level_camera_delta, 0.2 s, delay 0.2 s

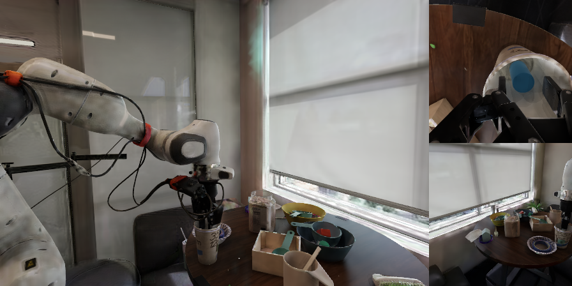R -29 322 662, 1 100 1, -62 0 78, 47. Camera 423, 0 7 100, 100 1 0

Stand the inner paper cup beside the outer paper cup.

R500507499499500501501
